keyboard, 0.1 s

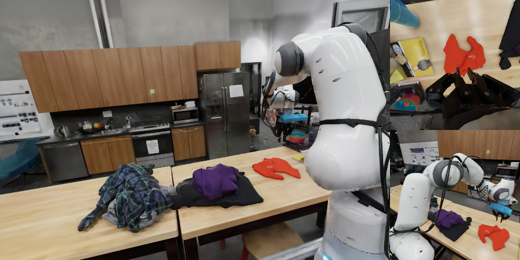R 514 363 929, 0 100 0, -100 0 -5, 30. Camera 566, -2 26 97, 100 9 0

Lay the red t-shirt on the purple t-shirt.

-
